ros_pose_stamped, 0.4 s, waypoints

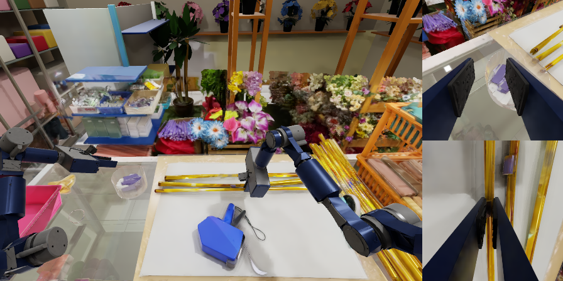R 648 -128 41, 26 11 -96, 96 2 26, 6. L 706 415 130, 59 -48 -65, -58 -81 8, 36. Base. Camera 111 1 659, 81 2 -58, 1 -100 -2
right_pose: {position: {x: 0.6477, y: -0.1282, z: 0.0409}, orientation: {x: 0.689, y: 0.710, z: 0.132, w: 0.055}}
right_gripper: {position: 0.0064}
left_pose: {position: {x: 0.7057, y: 0.4148, z: 0.1303}, orientation: {x: 0.869, y: -0.261, z: 0.389, w: 0.161}}
left_gripper: {position: 0.0355}
base: {forward: 0.0000, left: 0.0000, turn_left: 0.000}

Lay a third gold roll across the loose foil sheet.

right_pose: {position: {x: 0.6479, y: -0.1289, z: 0.0402}, orientation: {x: 0.689, y: 0.710, z: 0.132, w: 0.055}}
right_gripper: {position: 0.0261}
left_pose: {position: {x: 0.7056, y: 0.4148, z: 0.1303}, orientation: {x: 0.869, y: -0.261, z: 0.388, w: 0.161}}
left_gripper: {position: 0.0362}
base: {forward: 0.0000, left: 0.0000, turn_left: 0.001}
